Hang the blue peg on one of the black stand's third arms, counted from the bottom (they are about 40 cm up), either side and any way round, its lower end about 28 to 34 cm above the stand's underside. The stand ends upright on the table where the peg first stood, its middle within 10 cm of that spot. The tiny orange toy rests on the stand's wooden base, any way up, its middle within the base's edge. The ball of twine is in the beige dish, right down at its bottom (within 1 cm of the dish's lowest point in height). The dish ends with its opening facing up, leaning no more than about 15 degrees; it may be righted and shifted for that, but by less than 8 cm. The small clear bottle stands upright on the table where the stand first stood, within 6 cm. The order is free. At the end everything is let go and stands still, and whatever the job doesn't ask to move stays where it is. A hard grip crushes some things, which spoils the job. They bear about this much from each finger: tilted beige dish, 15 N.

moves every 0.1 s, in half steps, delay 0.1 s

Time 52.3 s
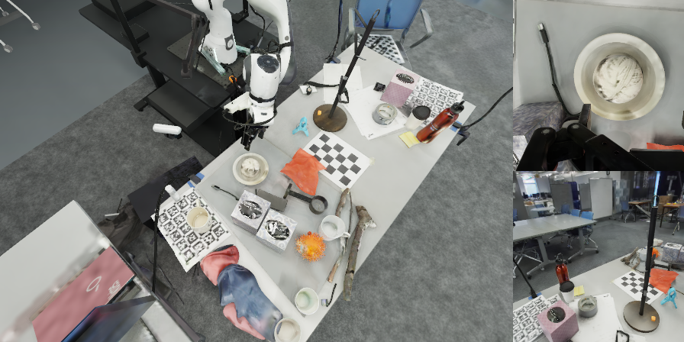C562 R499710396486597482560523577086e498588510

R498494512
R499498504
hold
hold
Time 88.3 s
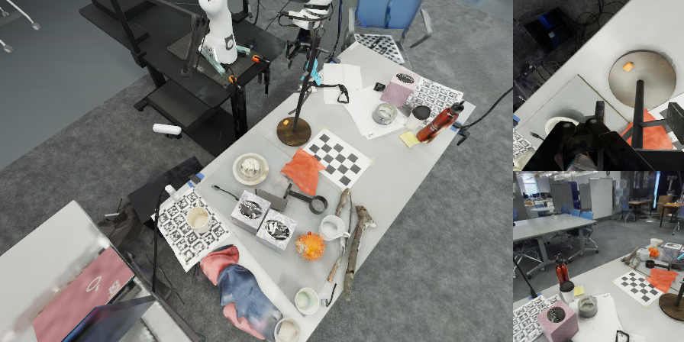C562 R542685472481596479598520505063e465565543

R439556524531474497500
R444550521527476497500
R439552522527474497500
R437556524529472497500
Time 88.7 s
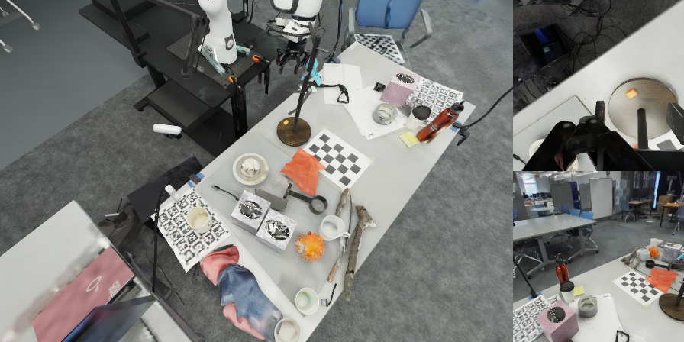C562 R533694476485599492597516520063e462565542

R444550521527476497500
R442552520529476497500
R439554522529474497500
R446550519527476497500
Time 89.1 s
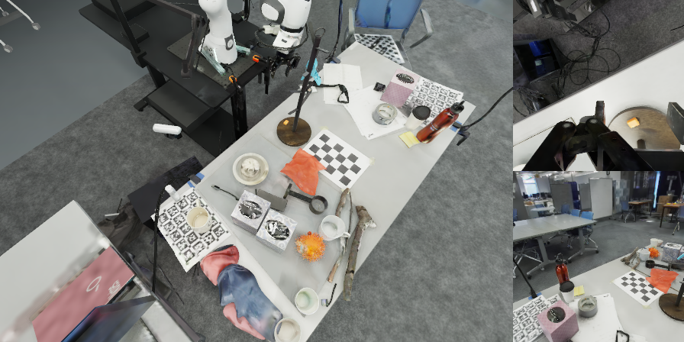C562 R526701480487599503594511531063e461565541

R449550513523478498500
R456546509520480499500
R461542505518480501500
R467538500514484500500
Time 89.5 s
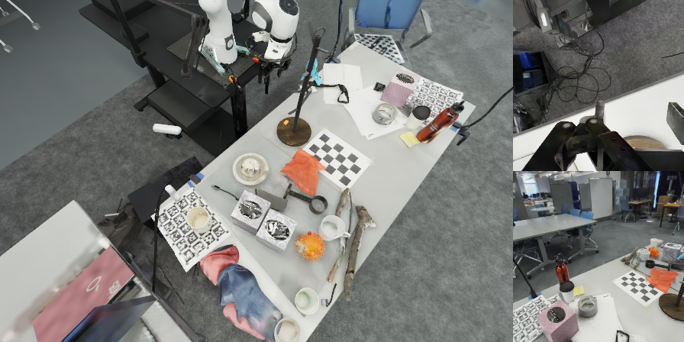C562 R519707484489598514591504541063e461565539

R474532498512486502500
R481524495508490501500
R485520493506490503500
R485518491506490503500
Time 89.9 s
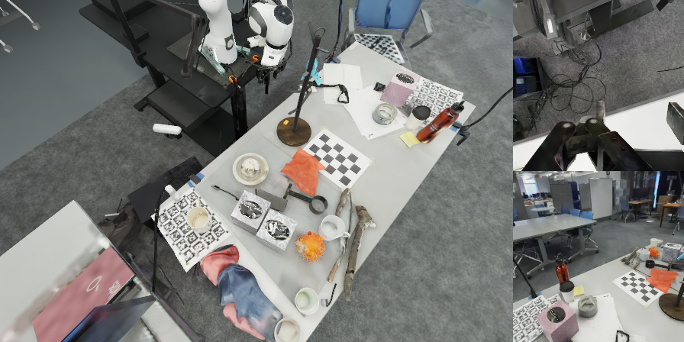C562 R515711486489598518589502545063e463566538

R485518493506490501500
R483520493508492501500
R481520493508492501500
R485518491506492503500
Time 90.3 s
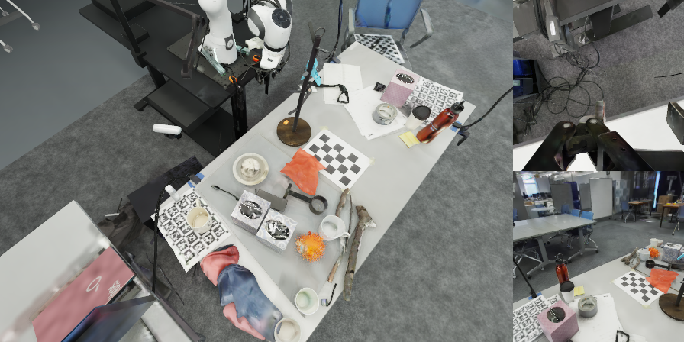C562 R514713486490597521588499548063e465566538

R490514490503494505500
R494510489501494504500
R496508487
R496506487
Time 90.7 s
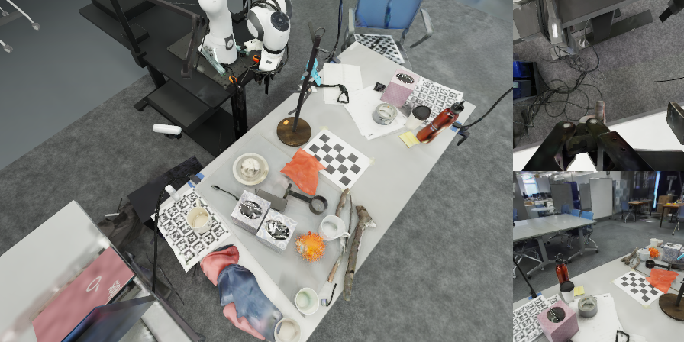C562 R513713487489597522587499549063e466566538

R496504485
R496504485
R498502487
R500500490
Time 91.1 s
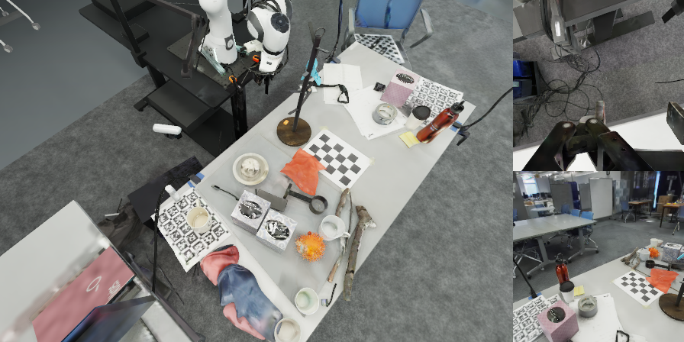C562 R512714486488597522587500550063e468566537

R501500496
hold
hold
R499498504
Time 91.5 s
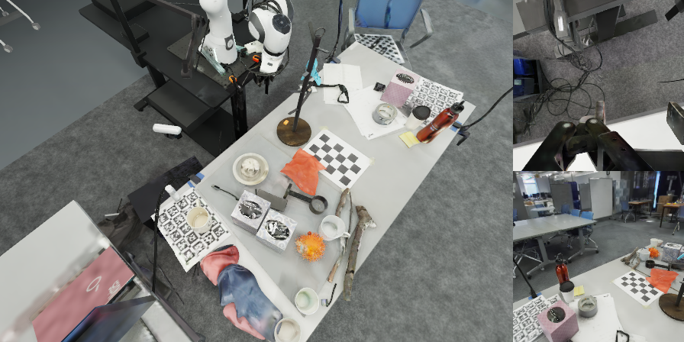C562 R513714485487597521586501550063e469566537

R499496504
R499496504
R499496504
R499496504
R499496504
R499496504
R497496493500504500500e498500500
R491496468495514503500e513502496
R480496428488530510500e534506490
R464498378481546517500e562514480
R448502333471562525500e595526468
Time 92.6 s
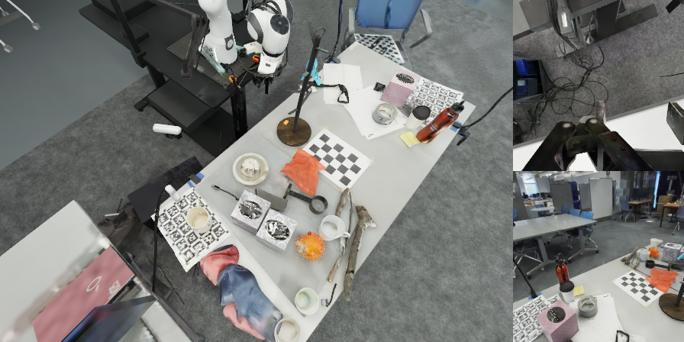C562 R510713475488598518593505537063e473567535

R426504294464574534500e624540455
R405506264456584541500e645558438
R385506242449590546500e658578422
R411512310463566536500e627568435
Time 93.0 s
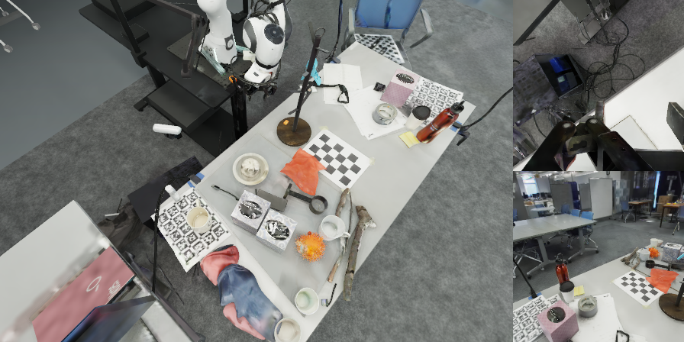C562 R498710447480598508598520499063e482571530

R400514304459566537500e627586423
R382512291450574540500e622606408
R355508261439582544500e619632389
R386512316453560536500e593612409
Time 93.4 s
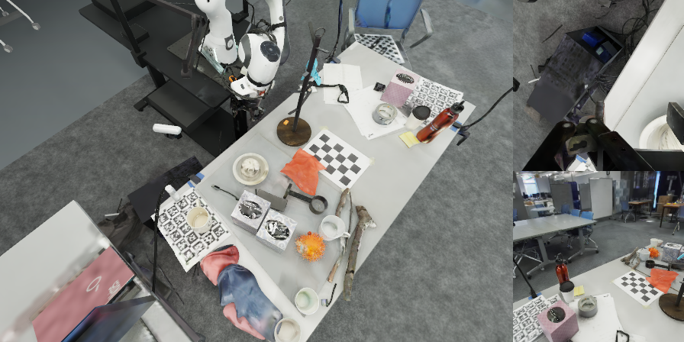C562 R478708415463593496583531453063e497583518

R380520317451558538500e583632399
R376528316446558539500e570652390
R362534303438562540500e555676380
R353548306438558540500e538694375
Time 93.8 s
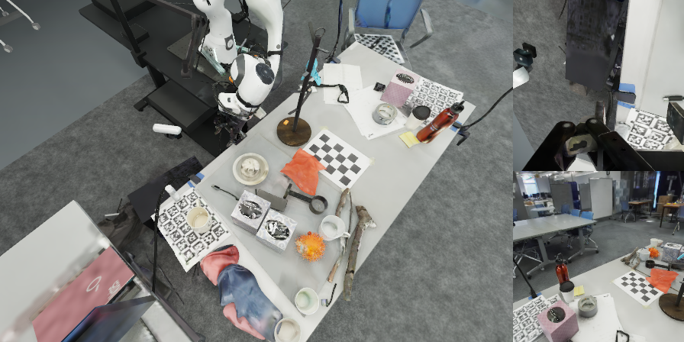C562 R462707394448585490561529426063e505598506

R358566323441550538500e519704379
R375584344445540535500e501702391
R393594368450532532500e486694408
R413598391457524527500e475676425
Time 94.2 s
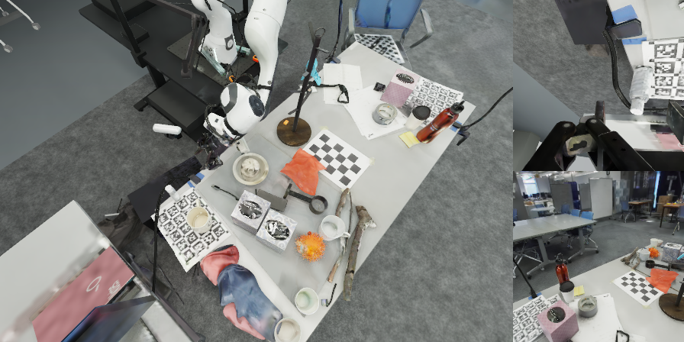C562 R439715372430569484533512407063e506622491

R430594411464518520500e468652442
R447582430471510515500e467624456
R465564447480506509500e471590469
R480544462487500506500e479558480
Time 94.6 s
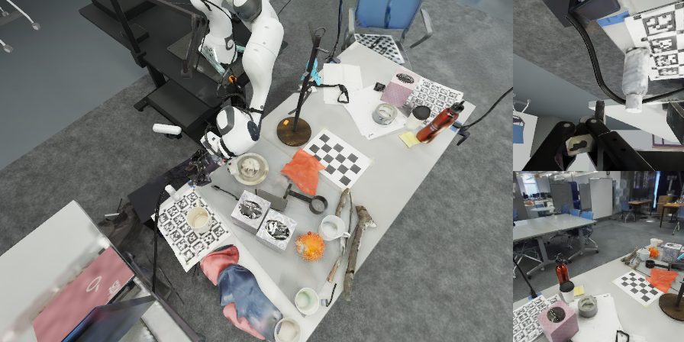C562 R432723365423562482526504403063e504636485

R491530472491498503500
R495522481494498499500
R495520485
R492522488
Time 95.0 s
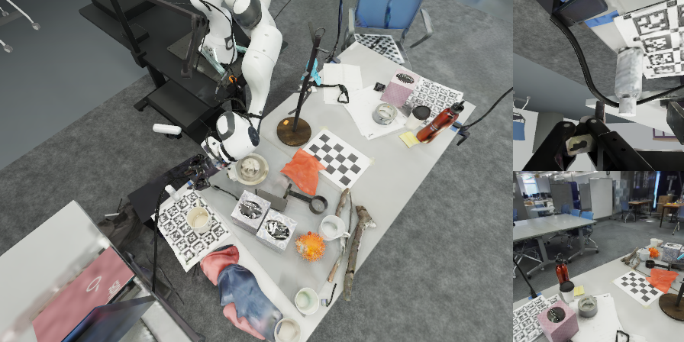C562 R432724362423560480526502403063e503641484

R492524490
R493524493
R497522493
R501514496
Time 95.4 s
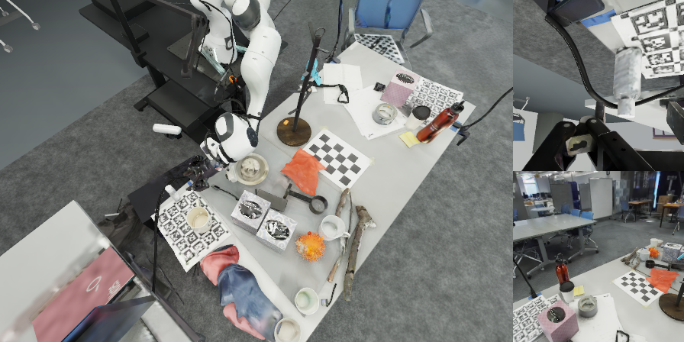C562 R430727361423560479526501403063e502642483

R505506497
R504500499
R504496501
hold
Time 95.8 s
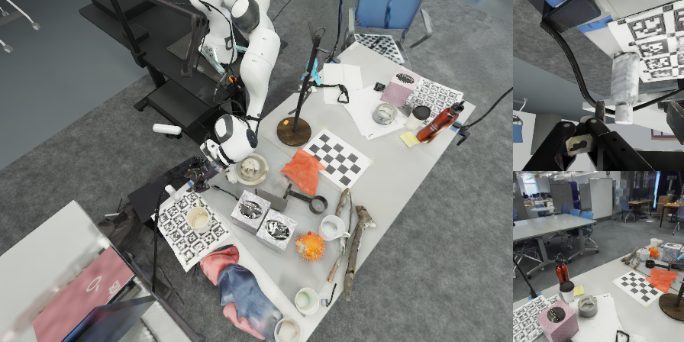C562 R431727361423560479527500404063e502643483

hold
R499498504
R499498504
R499498504
R499498504
R499498504
hold
R484510497500500500487
R471524493500500500487
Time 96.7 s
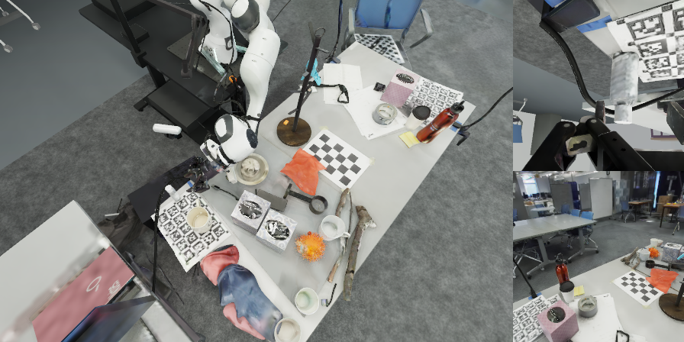C562 R430727361423560479527500404060e501643482

R450542485500500500491
R435556476
R440554471
R441558467499496504500
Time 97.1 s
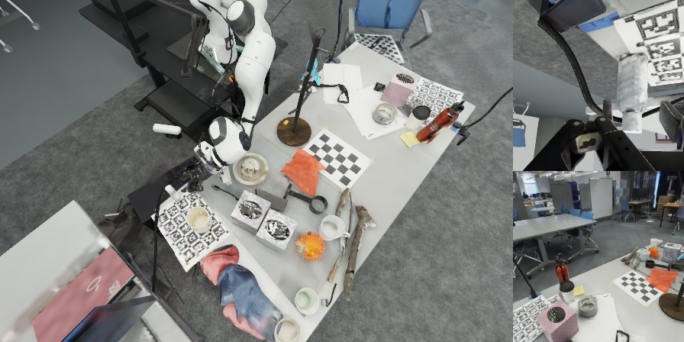C562 R422732361424562481524500403050e496645480

R443560466499494506500
R457554468499494506500
R466546472499494504500e444542482
R478538476499496504500e452532485
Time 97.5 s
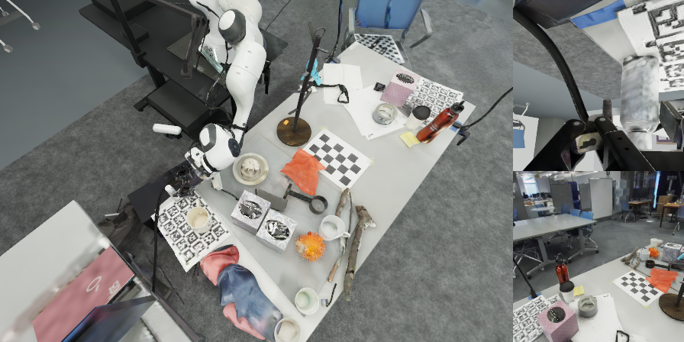C562 R414739358424562480525500403050e488650477

R483530479
R491520482
R496514487501496504500
R500514490501496506460
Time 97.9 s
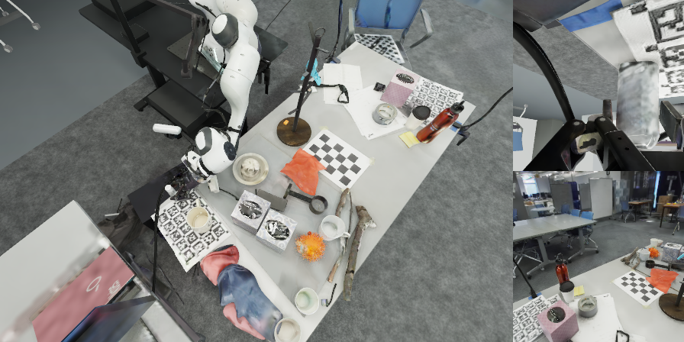C562 R412741356424562479525499403050e485652476

R501514494501496506460
R501514496501498506460
R501514496501498506460
R499514496501498506460
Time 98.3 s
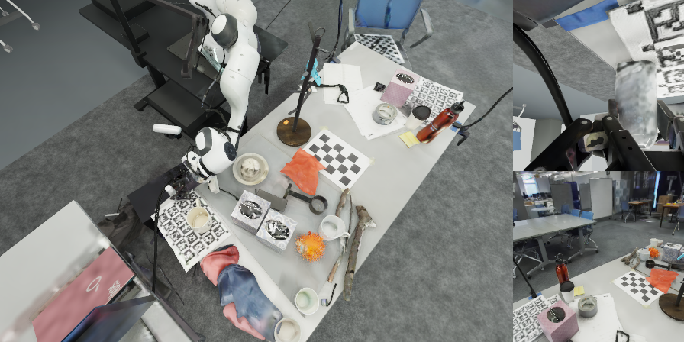C562 R412741356424561479526499404039e484652475

R498514498501498504460
R498514502
R499514504
R499512504
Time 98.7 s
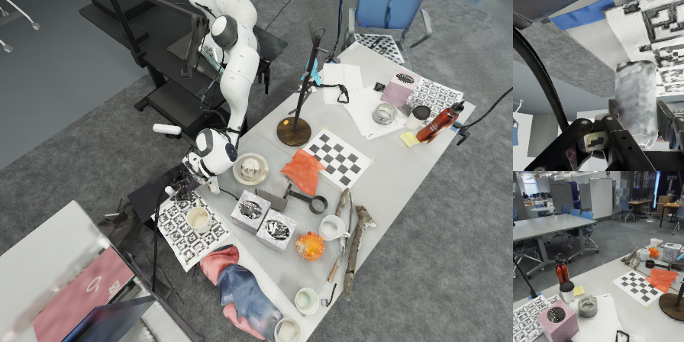C562 R412741355423560478528500404039e484653475

R499512506
R499512506
R499512506
R507496507
R514480511
R534460516
R553438521
R556430526
R549424531
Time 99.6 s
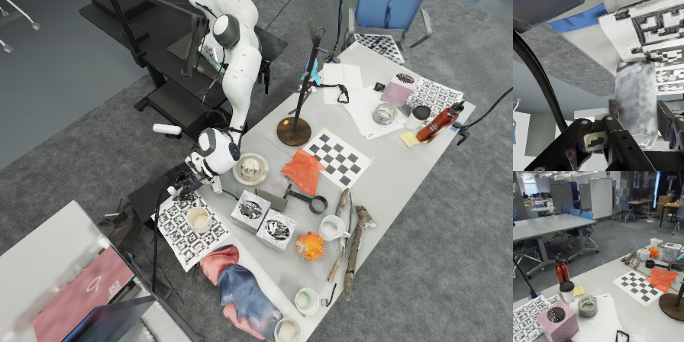C562 R419737354423560476530499404039e488651476

R529438531502506498490e542432515
R509452532502508498490e527442511
R497464530504506499490
R495474528504506499490
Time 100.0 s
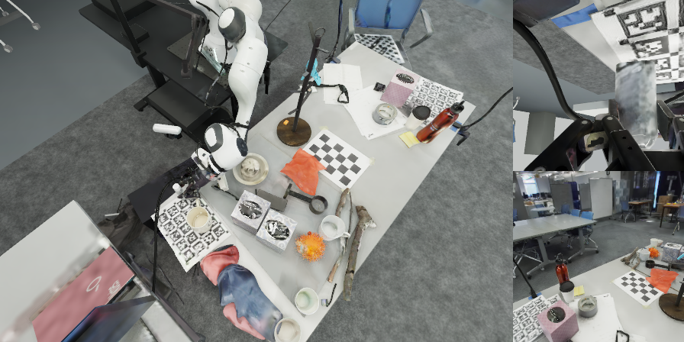C562 R421733355423559476529499404039e491647478

R499478526505506497490
R504480523503504496490
R504480521
R503482519
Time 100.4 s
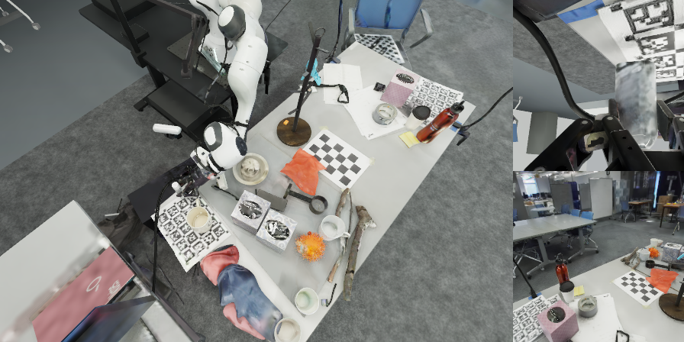C562 R421731357423560477528499404039e492644478

R500490514
R496496510
R495502503
R496504497
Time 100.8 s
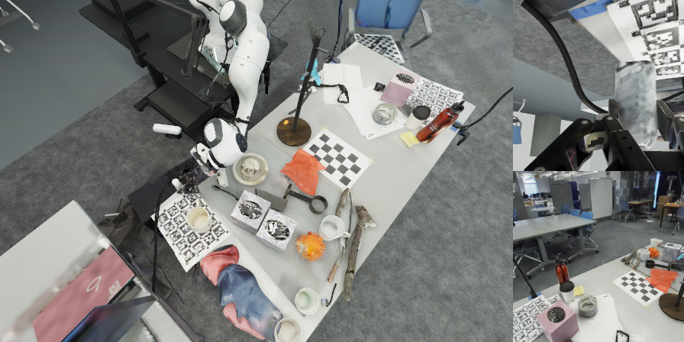C562 R422730359423561479526500404039e493642479

R497502493
R499502492
R499500492
R499500492
R499500492
R499500492
R499500492
R497500491
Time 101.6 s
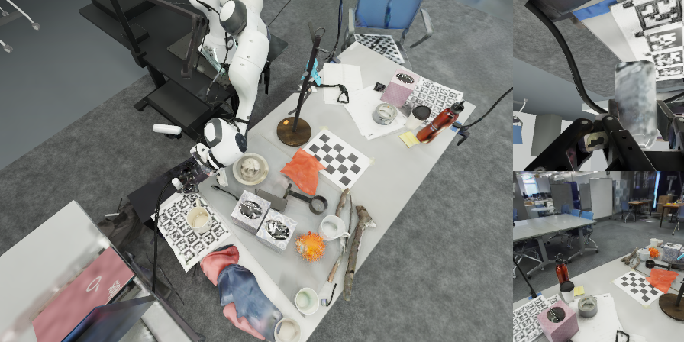C562 R422730359423561479526500404039e493642479

R497502493
R495502495
R495502495
R497502495
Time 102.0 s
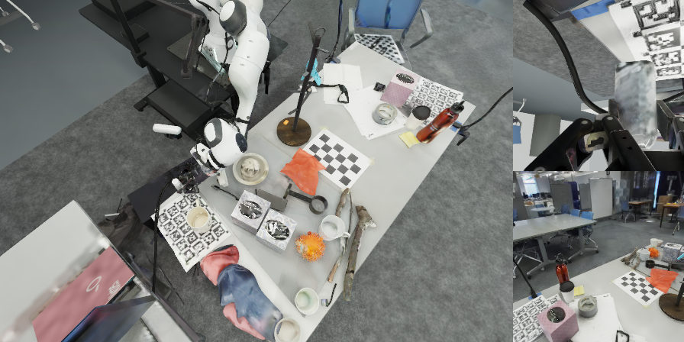C562 R421730358423561479527500404039e493642478

R499502496
R498500498
hold
hold
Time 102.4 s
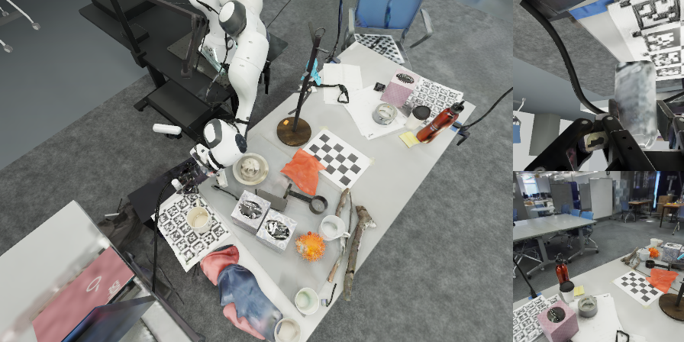C562 R421731358423560479527500404039e493643478

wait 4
R517500521500498500490
R534500540500494500490
R549500565500490500490
R562498588502490500490
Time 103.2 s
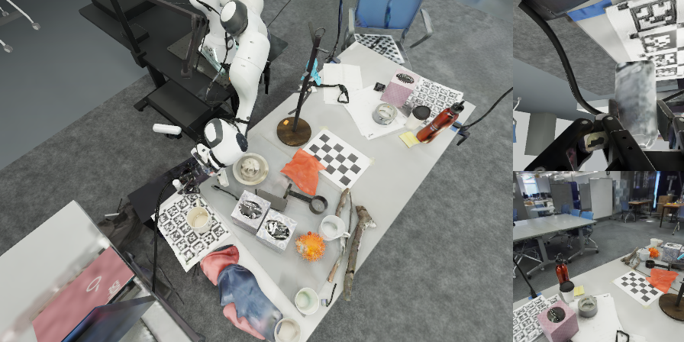C562 R425732360424559474532500405039e498641481

R565494605502490498490
R547490589
R545488593501496496490
R544488595499496496490
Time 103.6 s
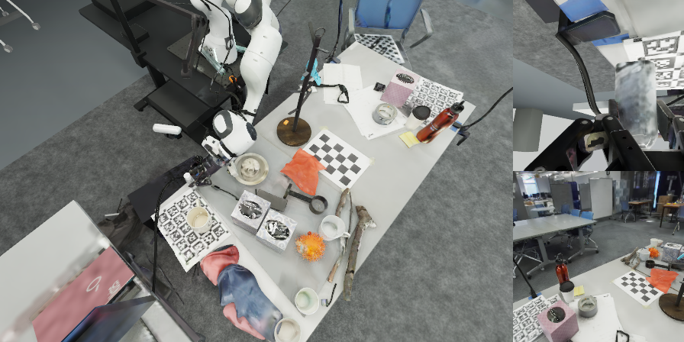C562 R433732368425559470538501407039e507638487

R551488602499494496490
R543490591501496496490
R546490595501494496490
R550490598501494494490
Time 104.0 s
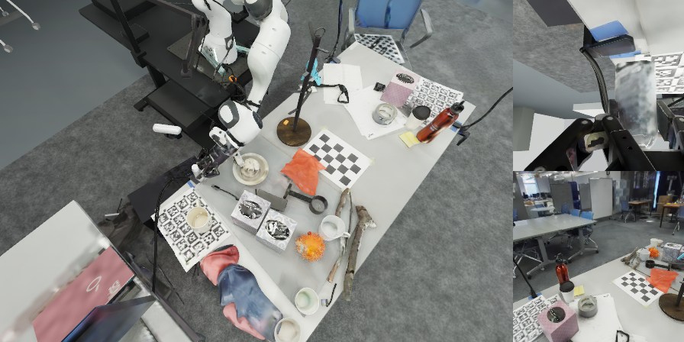C562 R440732377426558466543501410039e516634495

R553490603501492494490
R541492590501496494490
R545492593501496494490
R546492595501494494490
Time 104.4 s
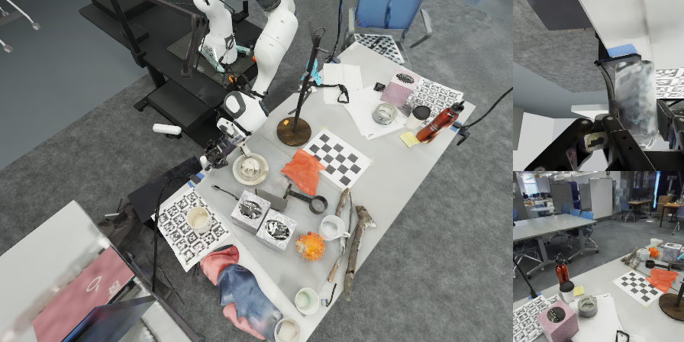C562 R448731387429559461549501413039e523631504

R553492601501494494490
R541492588501496494490
R545492591501496494490
R547492593501496494490
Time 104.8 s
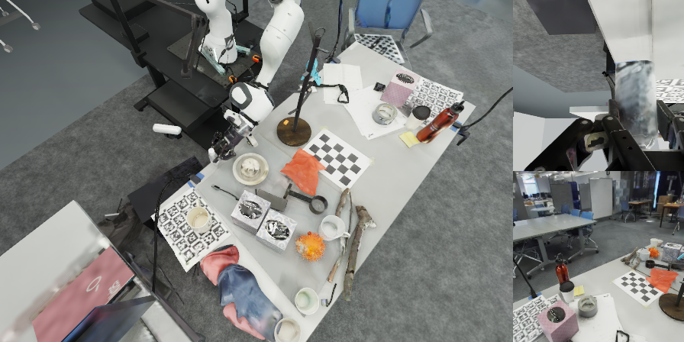C562 R455731395431559458553501415039e528629512

R552492600501496494490
R539494588
R543494591501498494490
R545494591501498494490
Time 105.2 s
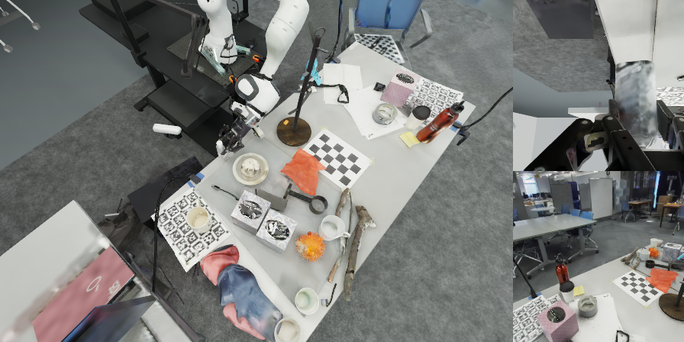C562 R463731404433558455556501417039e533627522

R550494598501496494490
R538494584501498494490
R539494588
R543494591501500494490
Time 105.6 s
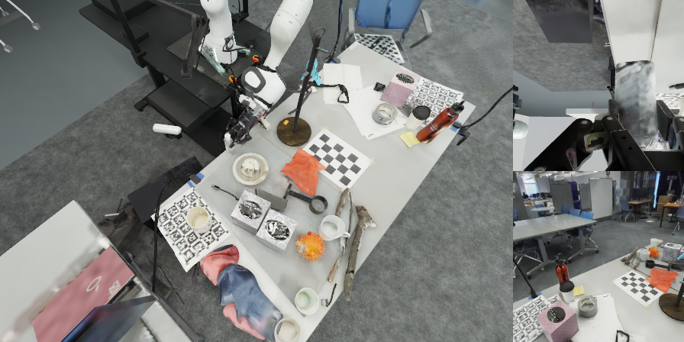C562 R471731413434558452560501420039e536625532

R548494598501500494490
R536494583501502494490
R537492588503504494490
R537492592503506494490
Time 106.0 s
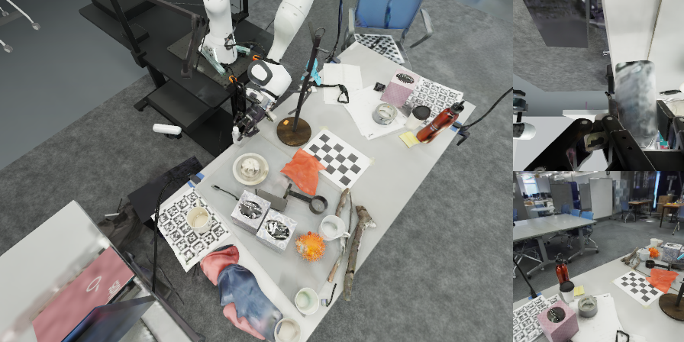C562 R481731422437558448564500423039e538623543

R544492599503508494490
R532492587503510494490
R535494591505510497490
R536494594505512497490
